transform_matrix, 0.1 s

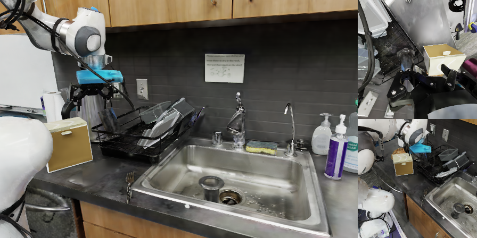R 425 229 210, 7 27 -96, -89 45 7, 88. Camera -115 -497 422, 81 51 -29, 53 -85 -2
matrix: -0.454 -0.889 0.069 0.425 -0.848 0.454 0.273 0.229 -0.274 0.066 -0.960 0.210; gripper: 0.088

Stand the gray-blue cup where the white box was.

matrix: -0.523 -0.830 0.193 0.496 -0.850 0.524 -0.053 0.272 -0.057 -0.192 -0.980 0.226
